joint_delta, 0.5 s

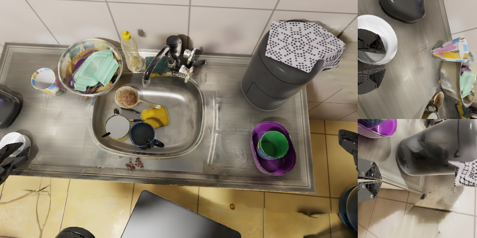R joints -21 -45 6 -96 -26 43 41, 594 -310 154, 65 51 -56, 62 -79 0, 0. L joints 44 21 61 -83 19 1 -58, 143 672 35, 81 0 -59, -5 -100 -7, 26. Camera 198 87 969, 27 12 -96, 40 -92 0

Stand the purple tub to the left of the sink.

R500500500502500500500500 L591445541259539612501499
